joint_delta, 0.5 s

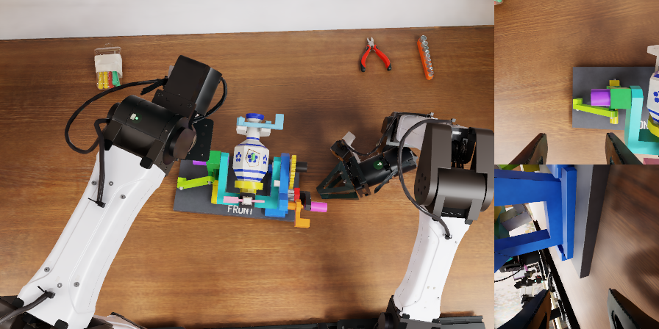R joints -9 136 81 -83 -57 -47, 299 -153 41, -26 90 -36, 0 -37 -93, 39. L joints -28 91 99 -76 -15 -15, 336 130 268, 42 7 -90, -12 -98 -13, 39. Camera 33 35 906, 36 -2 -93, -4 -100 1

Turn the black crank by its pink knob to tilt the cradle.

R499503503499510496501 L508497473509517515501
